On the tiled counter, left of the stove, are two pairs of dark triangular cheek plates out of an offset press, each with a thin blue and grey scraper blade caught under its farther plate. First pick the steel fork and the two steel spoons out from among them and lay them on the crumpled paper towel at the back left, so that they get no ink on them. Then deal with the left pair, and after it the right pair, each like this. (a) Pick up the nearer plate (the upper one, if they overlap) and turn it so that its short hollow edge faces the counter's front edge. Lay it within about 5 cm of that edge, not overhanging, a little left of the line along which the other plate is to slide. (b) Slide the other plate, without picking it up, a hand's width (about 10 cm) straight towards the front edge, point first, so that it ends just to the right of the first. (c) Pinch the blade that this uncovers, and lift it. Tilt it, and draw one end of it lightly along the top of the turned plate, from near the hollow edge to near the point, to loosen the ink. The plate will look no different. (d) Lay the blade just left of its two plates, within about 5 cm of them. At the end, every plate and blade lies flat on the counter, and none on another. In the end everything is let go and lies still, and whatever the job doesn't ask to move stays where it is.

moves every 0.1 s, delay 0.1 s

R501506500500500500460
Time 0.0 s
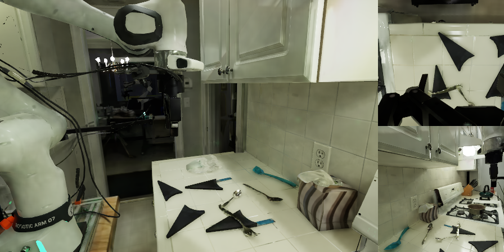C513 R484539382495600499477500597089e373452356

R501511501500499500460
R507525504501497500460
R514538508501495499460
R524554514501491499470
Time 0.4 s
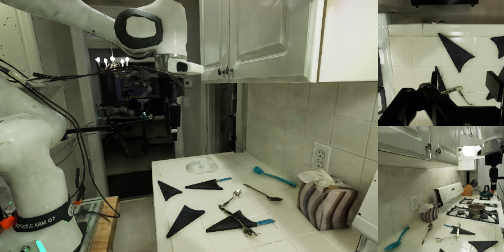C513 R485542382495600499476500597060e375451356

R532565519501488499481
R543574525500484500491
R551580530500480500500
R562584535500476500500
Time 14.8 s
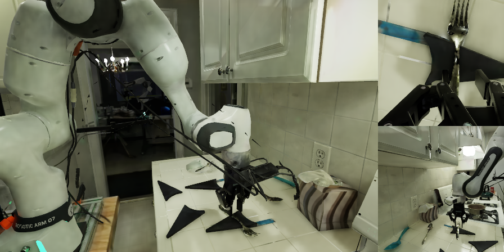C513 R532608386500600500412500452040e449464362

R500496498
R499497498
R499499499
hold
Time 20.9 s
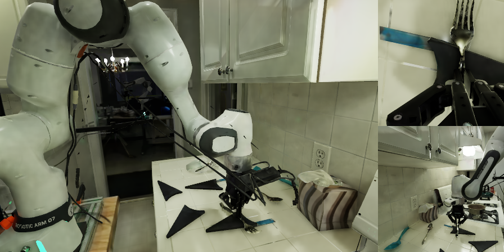C513 R535610386501600500410501456010e451466363

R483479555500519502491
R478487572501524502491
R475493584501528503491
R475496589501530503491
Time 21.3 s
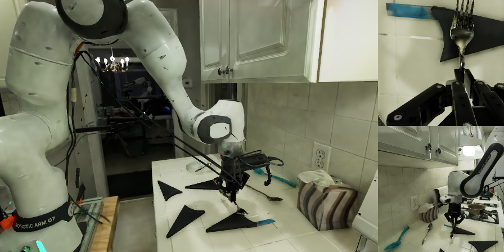C513 R532604401502600499404502472007e448463368

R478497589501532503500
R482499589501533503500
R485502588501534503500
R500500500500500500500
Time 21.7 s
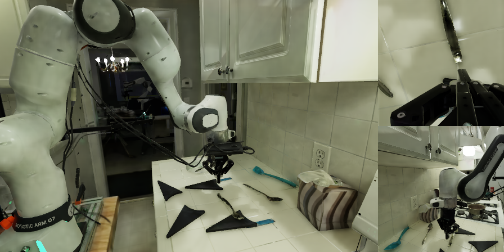C513 R524602429503600500400503502001e446463377

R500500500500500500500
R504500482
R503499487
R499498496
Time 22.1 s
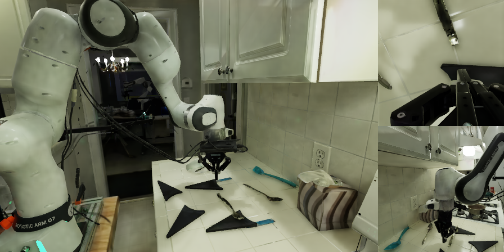C513 R524603433503600500400503508001e446464380

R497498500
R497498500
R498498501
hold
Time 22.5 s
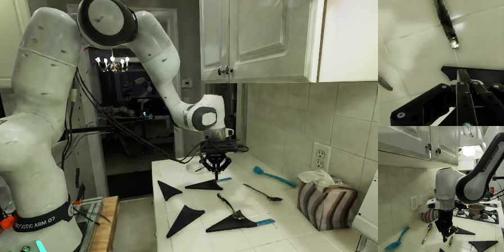C513 R524602432503600500400503507001e446464380

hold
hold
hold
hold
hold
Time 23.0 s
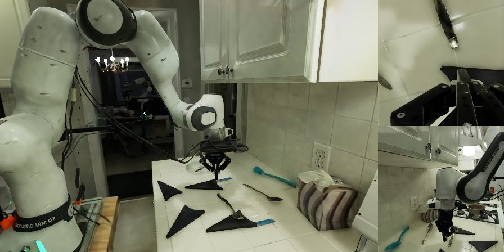C513 R524602432503600500400503506001e445464380

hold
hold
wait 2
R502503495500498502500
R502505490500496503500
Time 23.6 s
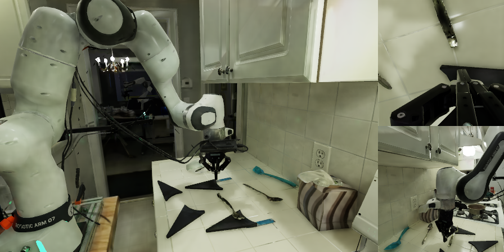C513 R523602432503600500400503506001e445464380

R506509476500492503540
R508512463499488503540
R511514448499483502537
R513514439500478502527
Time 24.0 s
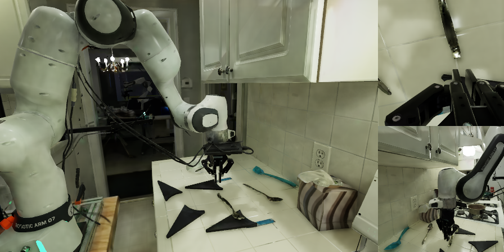C513 R525603425501600500400501497018e446464377

R512513441500478501517
R511511446501480501507
R507509463501484500500
R505507477501488500500
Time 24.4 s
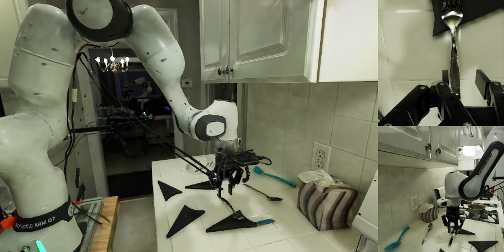C513 R529606407500600500403500477041e448464371

R502505491500493500500
R501504498500496500500
R501504502
R501504501
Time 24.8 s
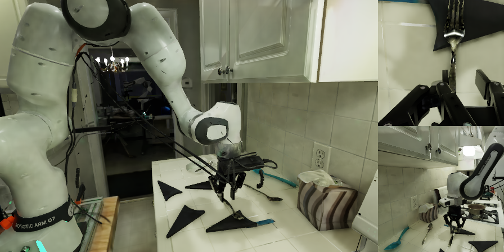C513 R529607402499600500405500470040e448464369

R501504500
R501504500
R502504499
R502503499
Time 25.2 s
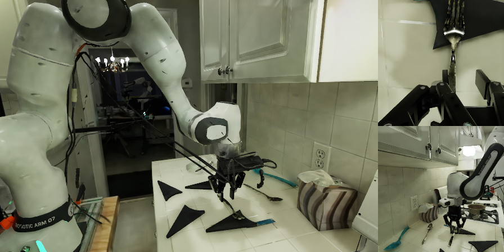C513 R529607403499600501405500469040e448464369

R502502499
R502501500
hold
hold
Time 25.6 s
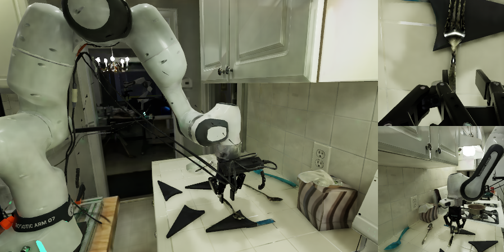C513 R529608402499600500405500469040e449464368

hold
hold
hold
hold
hold
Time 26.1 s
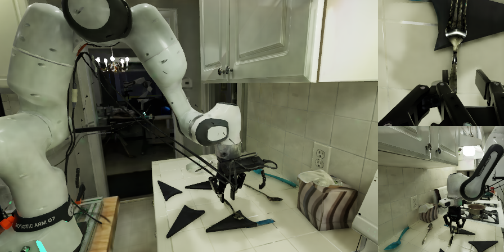C513 R529608403500600501405500469040e449464368

hold
hold
R504505500
R507509500500502500500
